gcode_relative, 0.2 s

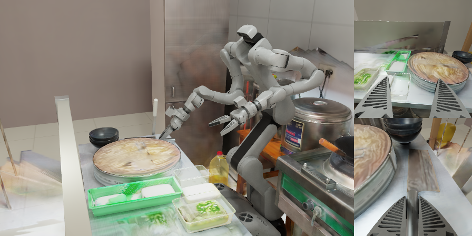R 496 -172 37, 63 -16 -76, -26 -97 -1, 28. L 335 262 242, 92 0 -39, 0 -100 -1, 119. Camera 1097 1663 880, -34 -88 -34, -93 36 0

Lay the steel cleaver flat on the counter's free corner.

T1 G91 G1 X2.2 Y-1.7 Z-5.0 A0.0 B0.2 C0.0 S0.0
